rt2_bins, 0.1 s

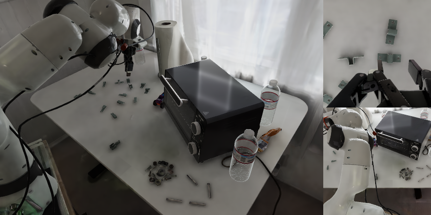R 535 503 57, -21 10 -97, 24 97 5, 46. Camera 190 -541 647, 35 70 -62, 86 -51 -9

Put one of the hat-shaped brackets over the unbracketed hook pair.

0 128 128 127 128 129 128 121
